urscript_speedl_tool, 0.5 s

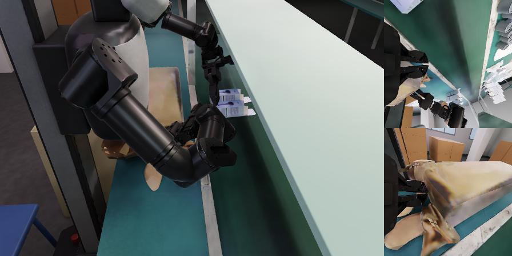R -129 739 924, -56 68 48, 70 70 -17, 0. L 105 669 1121, 6 62 -78, -44 -69 -58, 3. Camera 818, 0 58 81, 100 0 0

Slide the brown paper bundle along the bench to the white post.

speedl(in_tool([0.017, -0.012, 0.009, 0.01, 0.03, -0.02]), a=5) # right
rq_move(246) # right
speedl(in_tool([0.000, 0.000, 0.000, 0.00, 0.00, 0.00]), a=5) # left
rq_move(246) # left
